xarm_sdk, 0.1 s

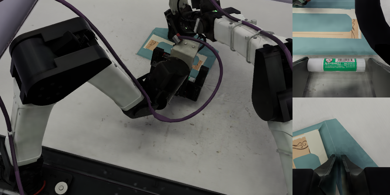R 524 76 21, 44 64 -63, 84 -55 2, 4. L 381 16 19, 90 -22 -38, -23 -97 1, 90. Camera -120 -10 702, 50 13 -86, 26 -97 0
right.set_servo_cartesian([523.6, 75.9, 20.6, 178.0, -51.0, 58.5])
right.set_gripper_position(42)
left.set_servo_cartesian([381.1, 16.2, 18.9, 178.4, -67.9, -11.9])
left.set_gripper_position(847)

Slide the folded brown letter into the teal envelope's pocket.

right.set_servo_cartesian([518.8, 91.4, 22.5, 178.3, -51.9, 59.7])
right.set_gripper_position(49)
left.set_servo_cartesian([379.8, 18.6, 13.7, 178.8, -66.6, -12.0])
left.set_gripper_position(848)
